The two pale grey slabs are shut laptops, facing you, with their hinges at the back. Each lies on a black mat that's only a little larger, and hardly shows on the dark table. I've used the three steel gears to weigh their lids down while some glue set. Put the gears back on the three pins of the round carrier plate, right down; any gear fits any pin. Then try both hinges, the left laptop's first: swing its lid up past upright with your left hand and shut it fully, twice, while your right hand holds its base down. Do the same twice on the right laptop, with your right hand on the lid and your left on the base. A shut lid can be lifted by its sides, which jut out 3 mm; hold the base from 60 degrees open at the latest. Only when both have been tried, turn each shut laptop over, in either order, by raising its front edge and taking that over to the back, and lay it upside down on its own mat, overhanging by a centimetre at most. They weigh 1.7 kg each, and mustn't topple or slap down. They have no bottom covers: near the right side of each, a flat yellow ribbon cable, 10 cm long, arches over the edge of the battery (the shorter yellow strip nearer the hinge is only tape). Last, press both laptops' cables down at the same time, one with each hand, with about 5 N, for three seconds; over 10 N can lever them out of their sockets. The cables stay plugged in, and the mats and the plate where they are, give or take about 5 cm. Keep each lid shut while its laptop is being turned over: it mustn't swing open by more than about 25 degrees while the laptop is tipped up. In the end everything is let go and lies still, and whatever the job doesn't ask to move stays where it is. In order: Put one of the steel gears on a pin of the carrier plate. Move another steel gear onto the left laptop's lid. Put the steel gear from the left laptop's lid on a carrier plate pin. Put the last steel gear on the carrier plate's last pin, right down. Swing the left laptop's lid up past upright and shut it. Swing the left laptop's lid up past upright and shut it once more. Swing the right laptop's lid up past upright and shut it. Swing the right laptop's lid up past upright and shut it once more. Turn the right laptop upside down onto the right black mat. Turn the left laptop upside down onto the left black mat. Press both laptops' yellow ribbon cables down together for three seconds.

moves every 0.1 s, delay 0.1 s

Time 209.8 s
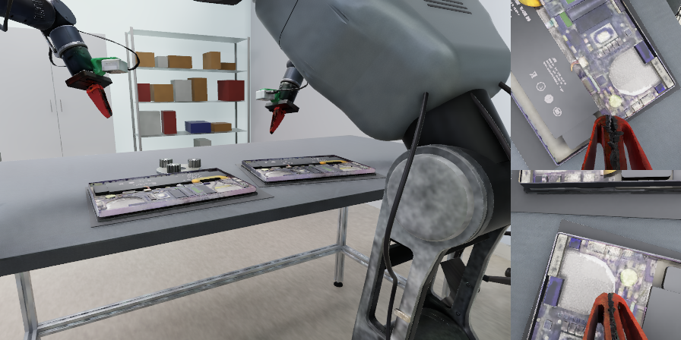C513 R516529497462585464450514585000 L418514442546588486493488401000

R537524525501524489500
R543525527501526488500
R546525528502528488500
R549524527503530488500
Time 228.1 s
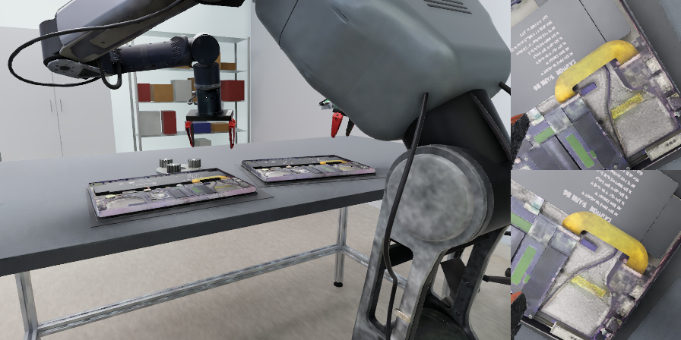C513 R571534520481597516565500576093 L473535463502597526600500492093

done
